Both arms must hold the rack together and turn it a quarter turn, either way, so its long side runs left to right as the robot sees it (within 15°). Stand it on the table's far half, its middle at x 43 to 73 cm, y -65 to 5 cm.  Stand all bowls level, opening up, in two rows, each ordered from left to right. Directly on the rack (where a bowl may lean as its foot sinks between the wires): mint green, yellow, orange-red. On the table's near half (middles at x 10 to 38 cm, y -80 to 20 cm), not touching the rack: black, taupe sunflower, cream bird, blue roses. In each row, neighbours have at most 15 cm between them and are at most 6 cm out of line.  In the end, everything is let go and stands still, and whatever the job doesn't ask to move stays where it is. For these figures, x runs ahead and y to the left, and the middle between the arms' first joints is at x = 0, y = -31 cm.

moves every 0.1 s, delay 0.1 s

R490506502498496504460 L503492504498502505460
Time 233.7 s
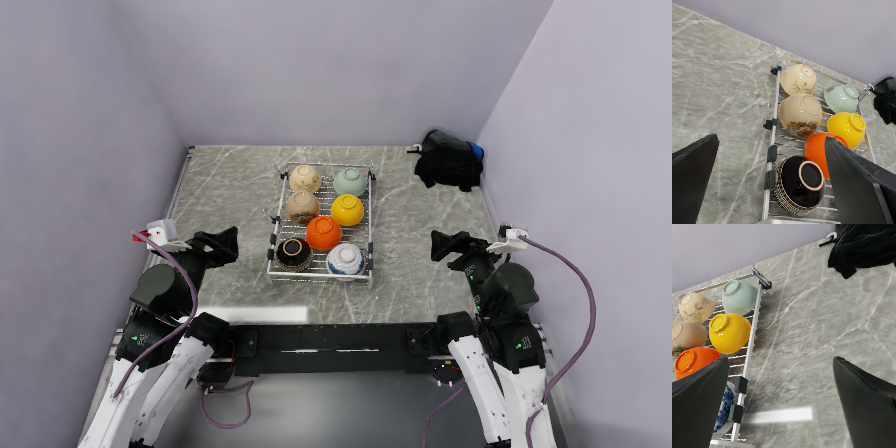C559 R571643332496512599594535499086 L434642334504507600590456499087

R480512504497492508460 L505485508496504510460
R461523504493485516460 L511470519492508519461
R448530505490481522487 L517455527491513526488
R436535499484479528492 L523448543490518532493
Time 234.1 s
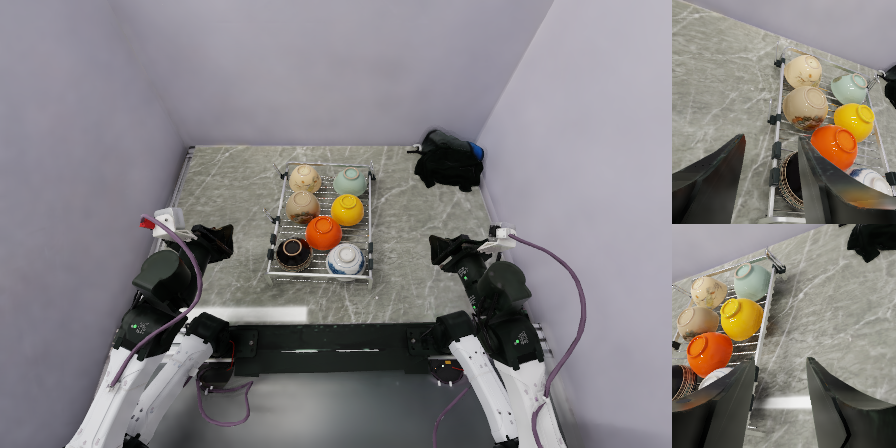C559 R562650332481518597590543510036 L437637339507517598595468499037

R429537494479479532500 L527452555488522536500
R432537486470484532500 L528465565488525536500
R438535482464490530500 L529475569489527535500
R455524485458501524500 L527488569491528531500
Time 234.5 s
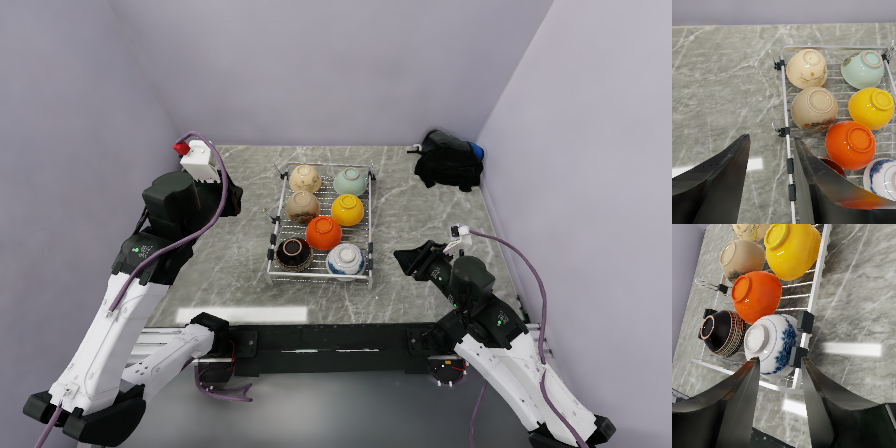C559 R541665328454536581574567512036 L446627361517538591598498482037

R468517489455509518500 L526496569492529529500
R479506493453517510500 L523501568494529524500
R483496494453520506500 L521507569495528522500
R485494493453522501500 L519520567496528519500
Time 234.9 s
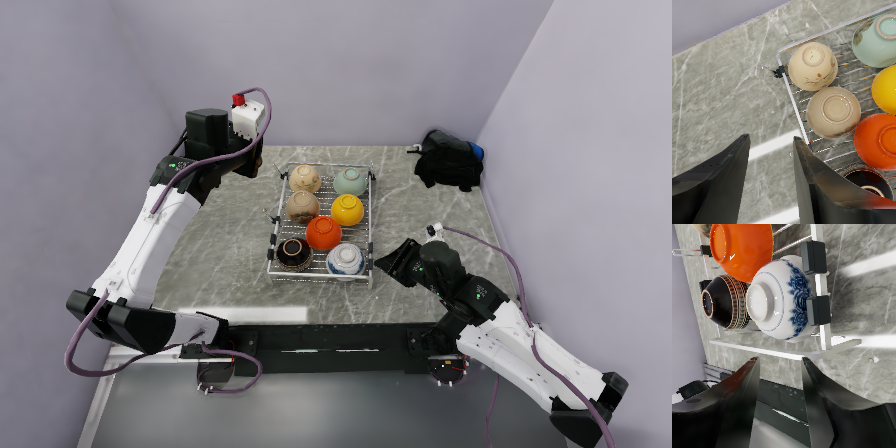C559 R532671326455564562566571474036 L455631385527554580589518457037

R488500491452524497500 L517528565496528518500
R490503489452526493500 L515535561497528515500
R492503487453527490500 L514538559498527513500
R493506488455529486500 L512544554498527511500
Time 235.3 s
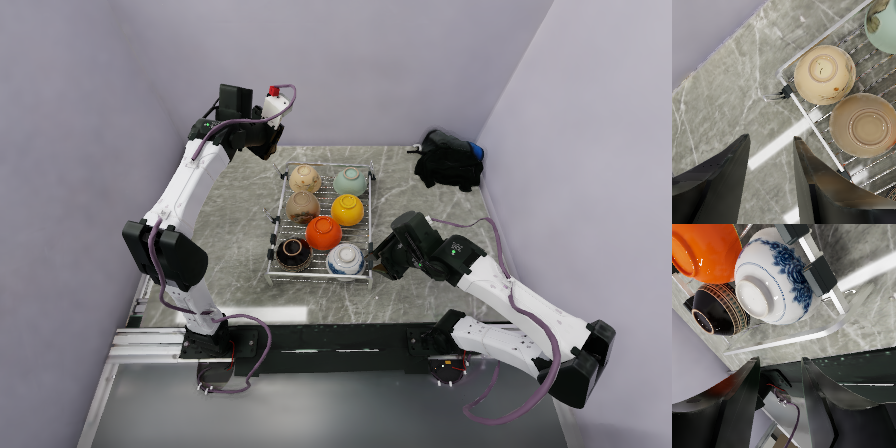C559 R527671326468586539560550437036 L459643405534564569574526439037

R494510488456530483500 L511548550499526509500
R498519487463527483500 L509553545499526507500
R501527486469524484500 L508557540499525506500
R507527484479517488500 L507551530500522504500
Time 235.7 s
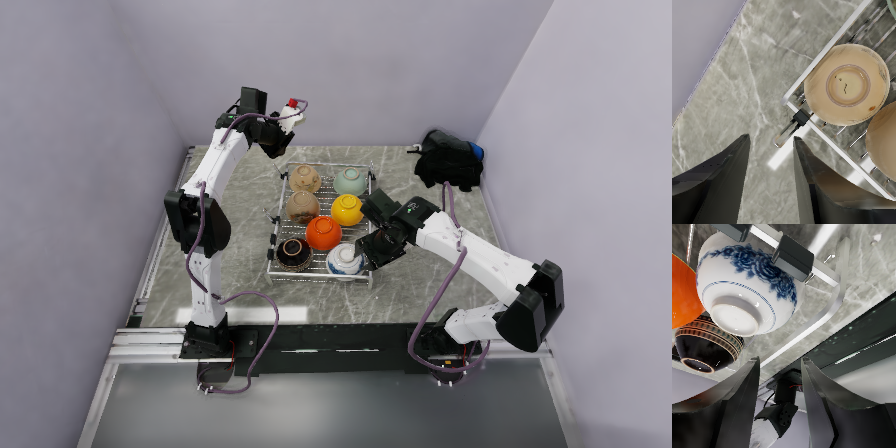C559 R521677327488599504543509410036 L462667423542573554554528421037

R507522487487511492500 L506544523501518502500
R506511490494506496500 L505528511501513500500
R507508491496504496500 L504511508504509499500
R505504493497502497500 L504495508506506498500
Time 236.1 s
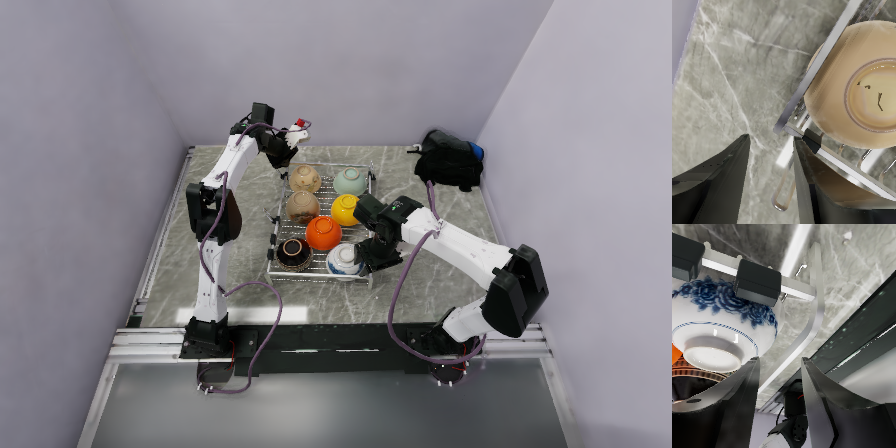C559 R522682325493600496536499407036 L463684427545578545543525413037

R504502494498502498500 L503489507506505497500
R505502494498501497500 L502489505505504497500
R505502494497501497500 L502489504504503497500
R505501494498501497500 L501490503504503497500
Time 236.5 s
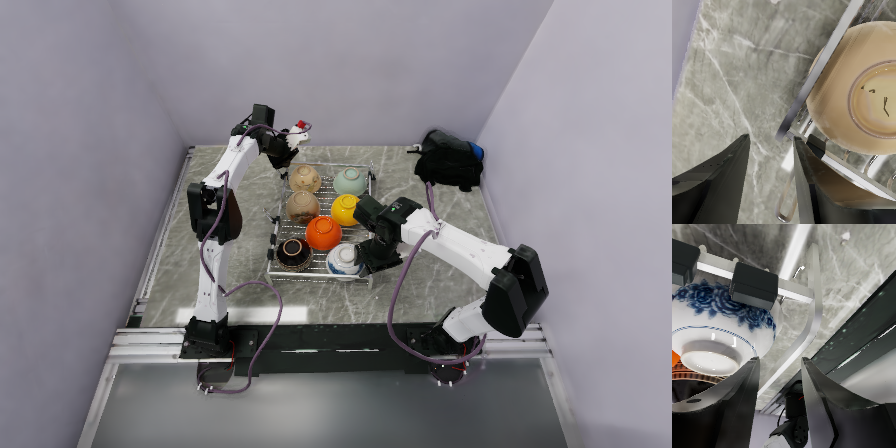C559 R522683325493600496535499406036 L464684428546576546541527413037

R505501495498501498500 L501490503503503497500
R505501496498501498500 L501491502503502498500
R505501497 L501490502503501499500
R503500498 L502490501
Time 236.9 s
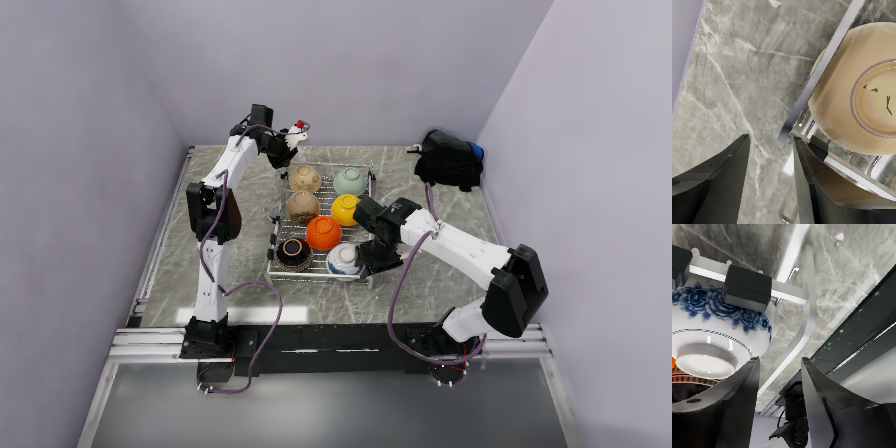C559 R522683324494600495534497406036 L464684428548575546541527413037

R502500499 L502492500
L501493499
L501493499
L501492499
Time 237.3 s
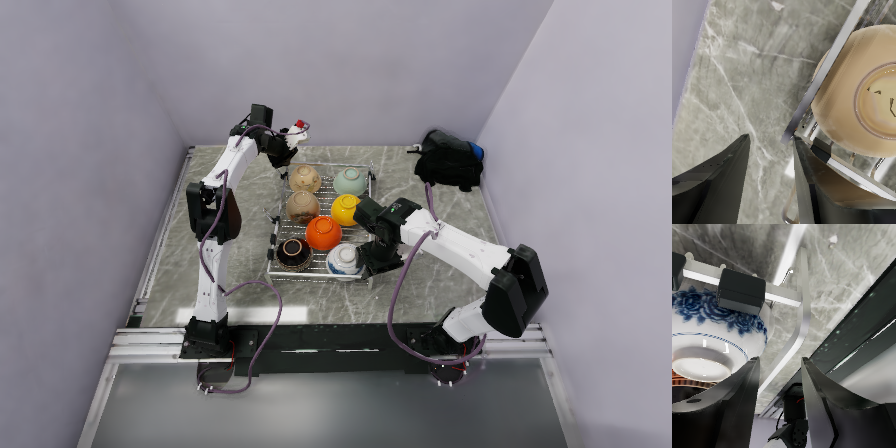C559 R523683323495600494534496406036 L464684429548574546540528413037

L501492499
L501494499
L500497499
hold
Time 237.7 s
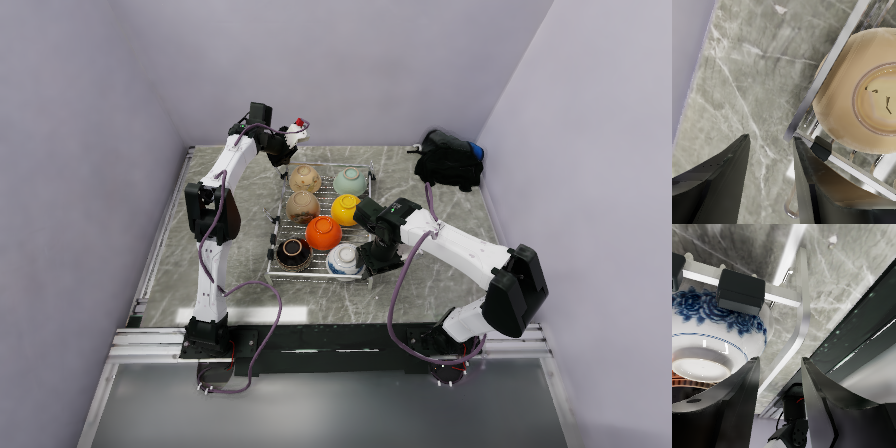C559 R523683323495600494534496406036 L464681429549573548540530414037

L499504500
L499505500
L499505500
L499505500
L500505500
L500505500
L500504500
L499504500
R500501499 L499506497
R500502498 L498507495
R500503497 L498509492
R499503497 L498501493
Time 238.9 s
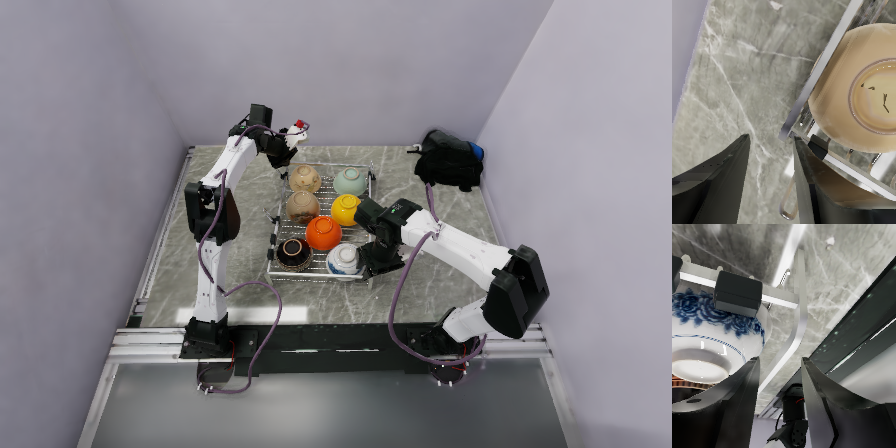C559 R524684322495600493534495406036 L463686426548576544540526412037

R498503497 L499490495504500499500
R500500500500500500500 L500500500500500500500
R500500500 L500500500
hold
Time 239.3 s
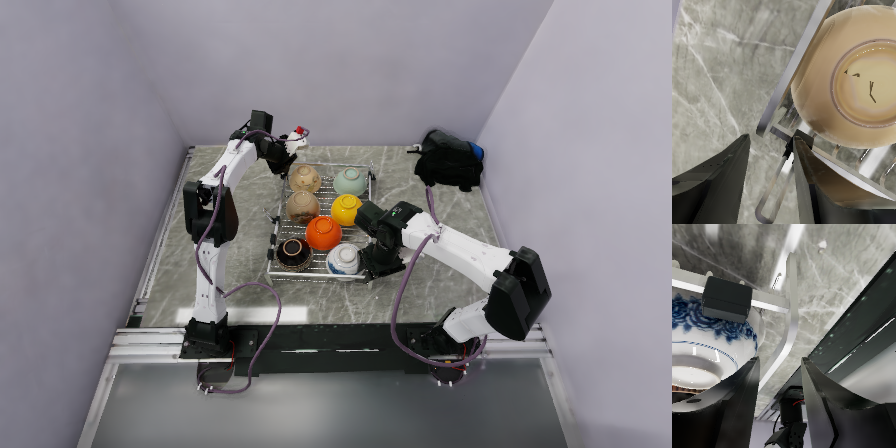C559 R524684321496600493534495406036 L463687425548576544540525412037

L500502501
L500503501
L497495497501500500500
L494487494503500499500
L493482491503500499500
L492474492506500499500
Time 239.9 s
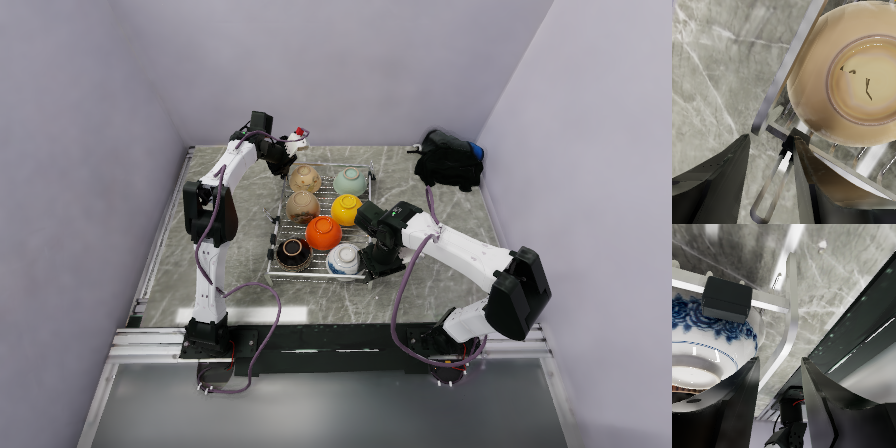C559 R524684321496600493534495406036 L463688422548577542540524412037

L494474497506500499500
L495479500506500499500
L497485503505501499500
L497491502503501499500
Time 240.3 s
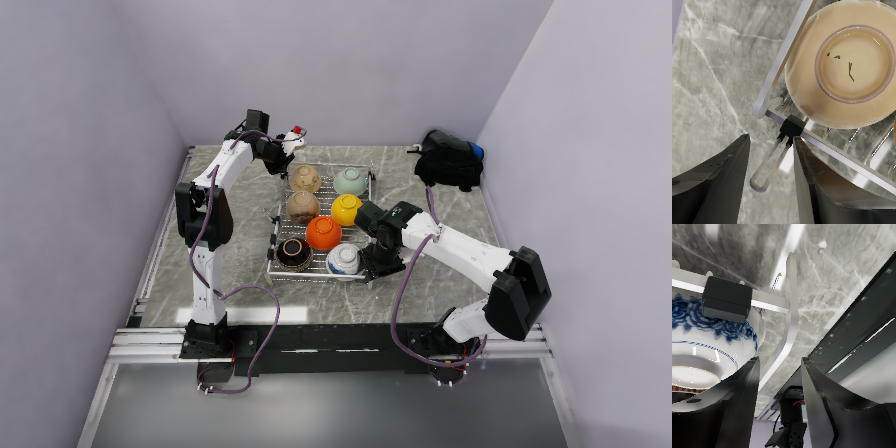C559 R524684321496600493534495406036 L462683421548575545540526412037

L497492502
L498492502
L499492502
L500492501
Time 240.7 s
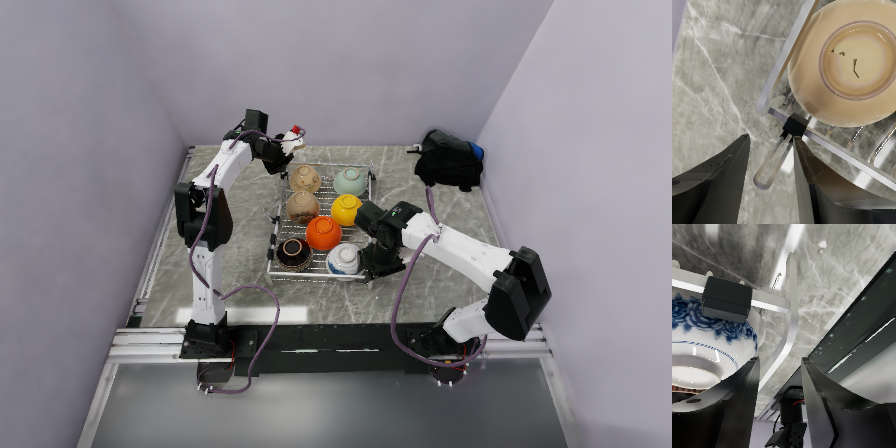C559 R524684321496600493534495406036 L460683422548575545540527413037

L502492501
L502494500
L501498500
hold
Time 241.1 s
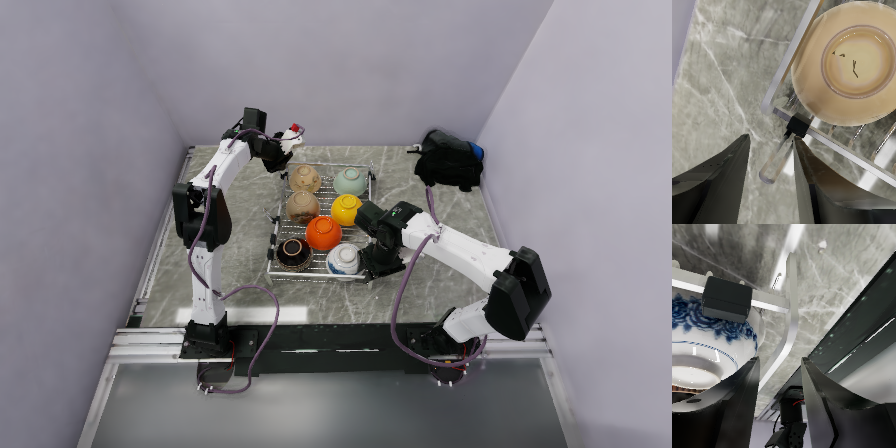C559 R524684321496600493534495406036 L461681422549574546540528413037

L500502500
L500503500
L500503500
L499503500
L500502500
L500503500
L500502500
L500502500
L500502500
L500502500
L500502500
L500502500
L500502500
R499503500 L500503500
R499506500 L501504501
R499509499 L501506502
R500511498 L502507502
